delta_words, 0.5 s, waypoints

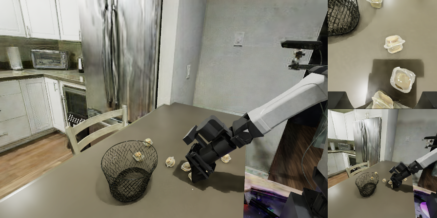R 147 431 471, -53 80 28, 46 0 89, 37. Camera 444, 2 35 94, 100 -7 0

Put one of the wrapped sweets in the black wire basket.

R left 1 down 2 away 1 tipaway 0 close 9
